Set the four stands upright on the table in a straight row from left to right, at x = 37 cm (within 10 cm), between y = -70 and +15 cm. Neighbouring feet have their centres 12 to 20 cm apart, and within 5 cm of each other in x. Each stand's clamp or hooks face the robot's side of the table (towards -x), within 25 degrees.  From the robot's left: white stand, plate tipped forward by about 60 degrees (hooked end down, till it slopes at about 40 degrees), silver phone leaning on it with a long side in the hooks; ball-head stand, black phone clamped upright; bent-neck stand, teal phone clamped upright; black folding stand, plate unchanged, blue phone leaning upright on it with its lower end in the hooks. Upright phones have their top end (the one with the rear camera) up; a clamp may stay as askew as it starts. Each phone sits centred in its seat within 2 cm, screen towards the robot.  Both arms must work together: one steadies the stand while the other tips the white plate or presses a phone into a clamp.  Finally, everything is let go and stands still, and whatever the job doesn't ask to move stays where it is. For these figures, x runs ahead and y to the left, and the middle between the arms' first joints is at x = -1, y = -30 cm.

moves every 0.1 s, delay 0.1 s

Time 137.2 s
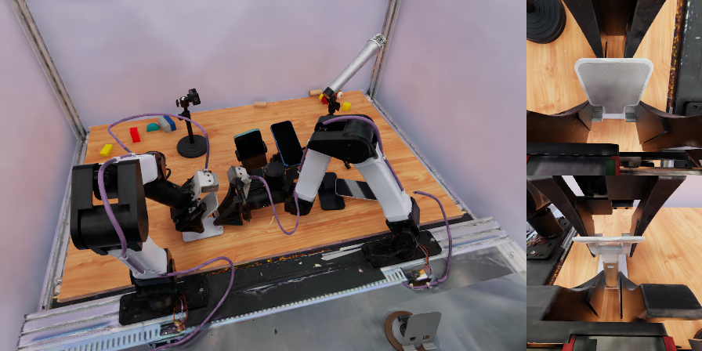C545 R464684394403508476476500597021 L457683393566573517524501403066

L503502499
L503502499
R501500500500500499525 L503502499
R501501500500500499525 L503502499
R501501500500500499524 L503502499
R501500498 L501502498
R502500497 L501502498
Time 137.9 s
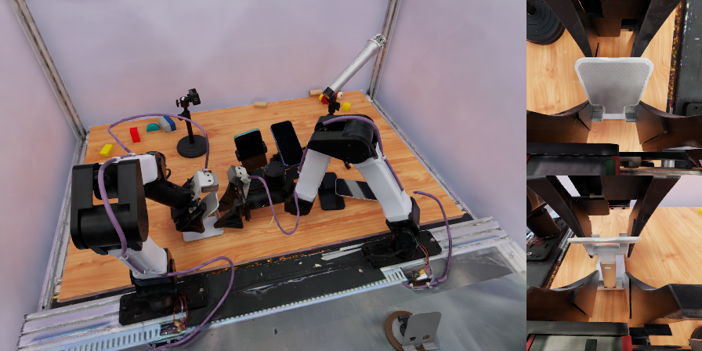C545 R463684395403508478478500598046 L458683393567572517524501403066

R502500497 L501502498
R512500500 L501502498
R523499503 L501502498
R533499505 L501502498
R538498507 L499502498
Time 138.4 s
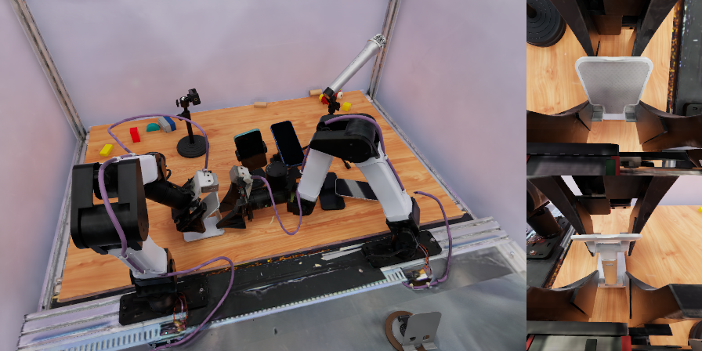C545 R467685395403510479479501598046 L458683393568571517523501403066

R540490508502497502500 L498492498
R539476506504497505500 L498481498
R550476504506498502500 L498471499
R557477504507499500500 L497460500
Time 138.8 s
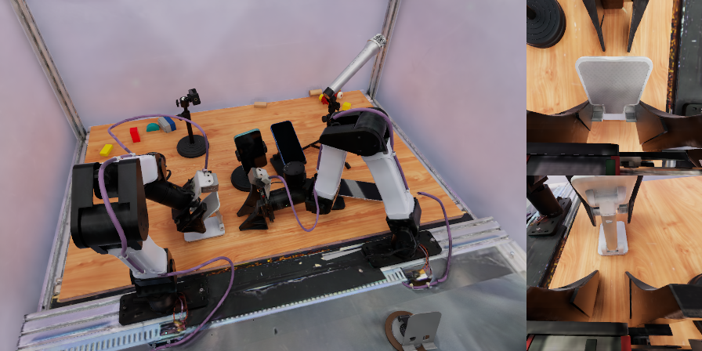C545 R485690397404519480481507598046 L459683392569571515523498403066

R562479510508500497500 L492455510502492503490
R562482517509501495500 L488454518504485504490
R559488523508501493500 L483462520503477504490
R558494524506501491500 L479468522502472503490
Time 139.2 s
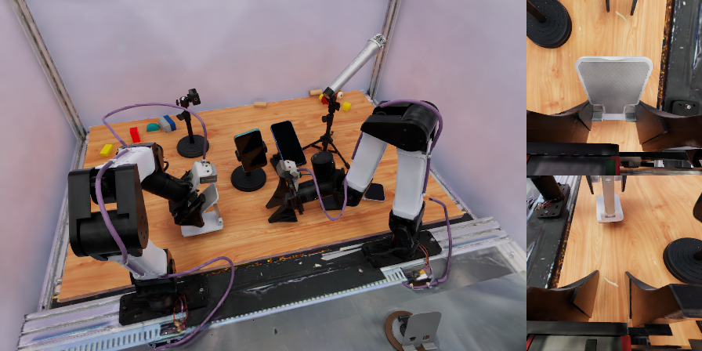C545 R503685402404526487487503599046 L458675393567572518528498404066

R557500520504500488500 L477474525502469503490
R557504515502500487500 L476475529504468503490
R556504510500500487540 L475476533506467503490
R553500510500500488540 L473478533507467503490
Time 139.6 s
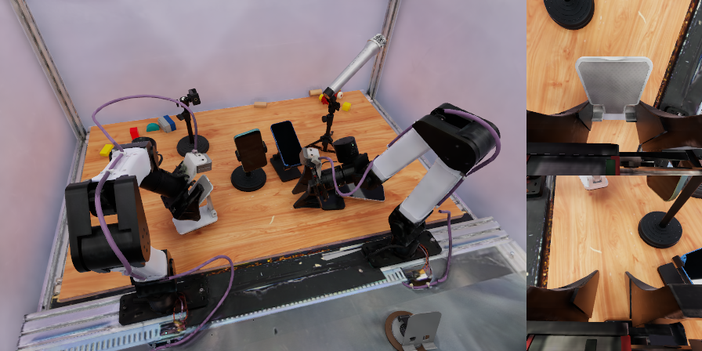C545 R524684412408540499498498600057 L453672396558575532554494416066

R552493511500501488528 L473480533507466503490
R551487512502501488500 L473482531506466503490
R557485510501501487500 L472483530506466503490
R562486507500502485500 L471482530507466503490
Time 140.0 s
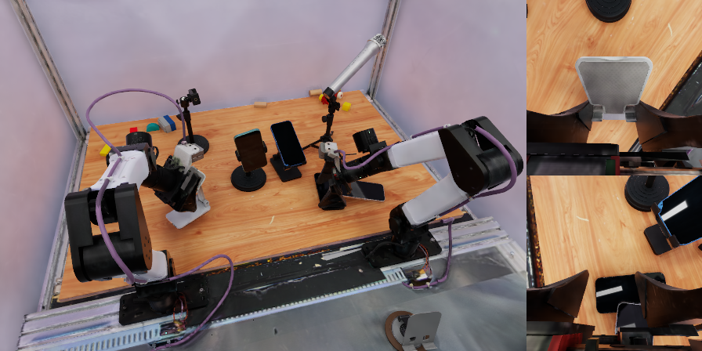C545 R542683419416554507507497600085 L447671401546577545575494434066

R567490505499502484500 L470482531508465503490
R569494502499501482500 L470481531509465504490
R571497500498500481500 L469480531509464504490
R571498500497499481500 L469478532510464504490
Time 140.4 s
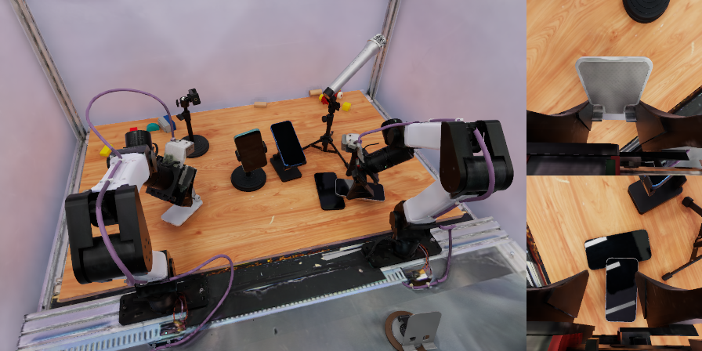C545 R562681422427567513515497599085 L442673404532579553589494455066

R565499501497498482500 L469478532511465504490
R560499502498497484500 L470479532511465504490
R546501502499497487500 L470481531511465504490
R538503504500497489500 L470482531510465504490
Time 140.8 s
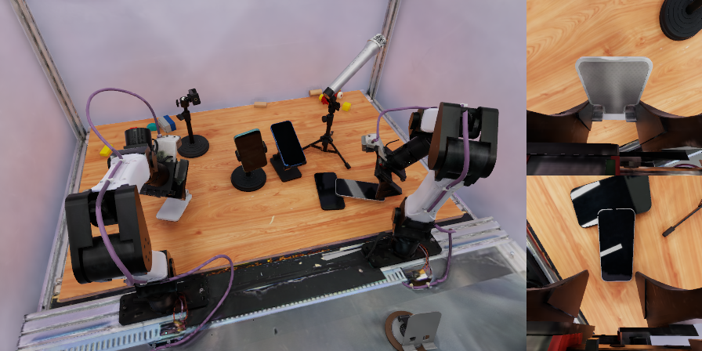C545 R582682422440580511518500598085 L436673408514580559598496482066

R522502505501497493500 L469483530511465505490
R512499507502498496500 L469483530511464505490
R506496509503499499500 L469484531513465505490
R504495510503500500500 L469485531513465505490
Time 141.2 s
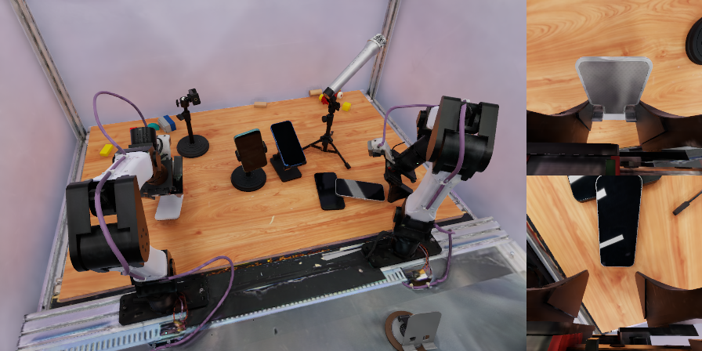C545 R589684420447585507515501599085 L430676411494582557599498513066

R503494510503501501500 L471490530514469506490
R502494510503501501500 L474493528514473506490
R501495509503501501500 L480497525514481506490
R500497505 L483498524514486506490
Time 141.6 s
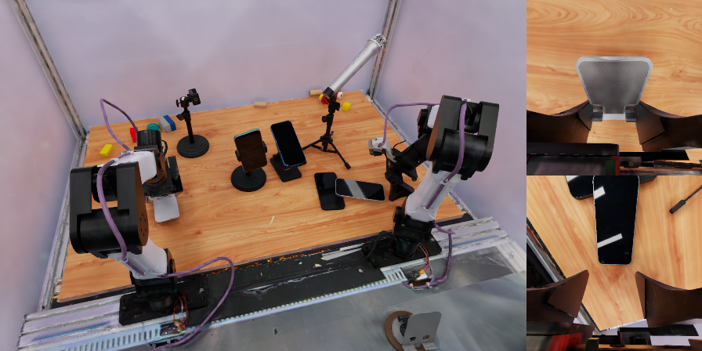C545 R590683422448585509515499599085 L426682413480582554594500534066

R499499503 L486496523514490505490
R498499502 L489498518511492504490
R498499502 L491499514508494504490
R498499502 L493502510506494503490
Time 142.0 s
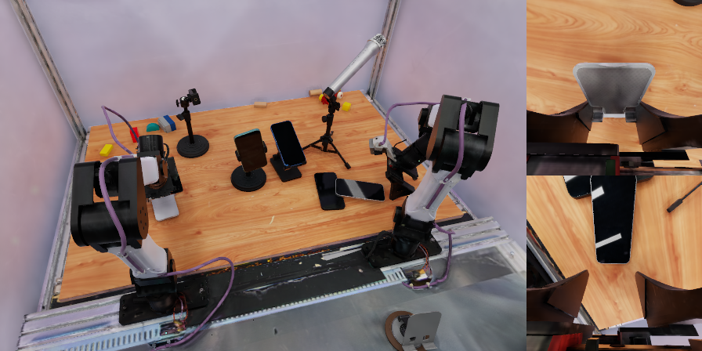C545 R590683422448585509515499599085 L425683417476577559593500537066

R498499502 L494500508505495502490
R498499502 L494500505504495502490
R499499502 L496500502502495501490
L497500501501496501490
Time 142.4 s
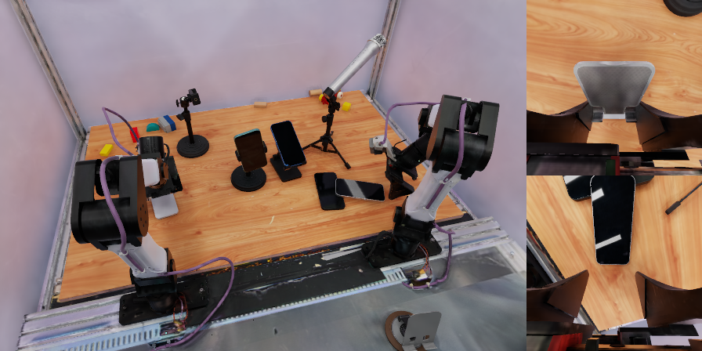C545 R590683422447584509515499599085 L424683419475574562593500538066

L497500501501496501490
L496500501501496501490
L496500501501496501490
L497500501501496501490
L497500500500496500490
